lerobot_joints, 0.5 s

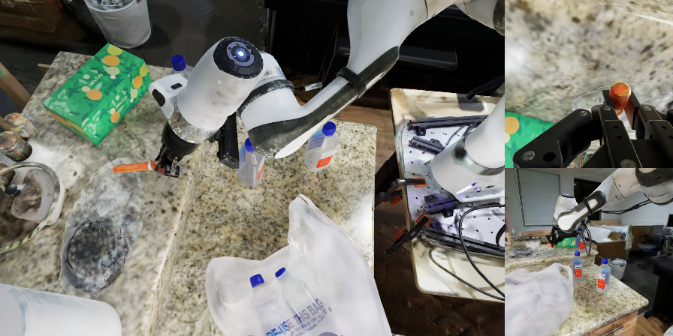R joints -18 34 34 -93 -36 151 27, 791 146 186, 51 6 -86, -11 99 0, 18. Camera 582 451 808, 2 -44 -90, -100 -7 1
{"j1.pos": -18.4, "j2.pos": 34.0, "j3.pos": 33.8, "j4.pos": -92.8, "j5.pos": -35.8, "j6.pos": 150.6, "j7.pos": 27.2, "grip.pos": 20}

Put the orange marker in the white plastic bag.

{"j1.pos": -34.2, "j2.pos": 35.8, "j3.pos": 51.7, "j4.pos": -99.4, "j5.pos": -26.4, "j6.pos": 150.3, "j7.pos": -7.2, "grip.pos": 0}
